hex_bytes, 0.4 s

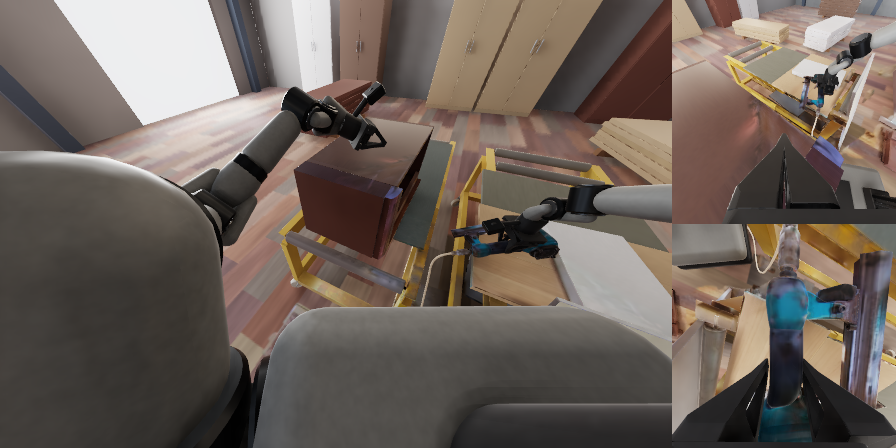R 540 507 372, 0 100 0, 7 0 100, 39. L 124 228 530, 87 47 15, 17 -1 -99, 0. Base. Camera 667, -2 72 69, 100 2 0

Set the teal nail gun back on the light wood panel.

7527219417FF92A884FFF800800800800800800FFF7FF7FD80D
